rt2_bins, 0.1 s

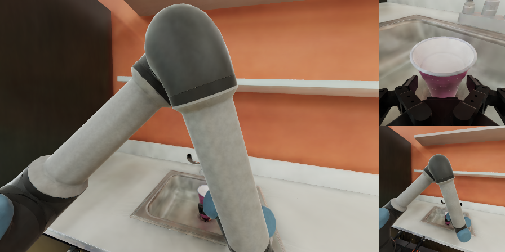R 515 -282 69, 68 57 -46, 64 -76 -1, 85. Camera -62 -324 508, 95 25 -16, 27 -96 6

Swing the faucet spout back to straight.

0 126 126 130 128 128 128 1
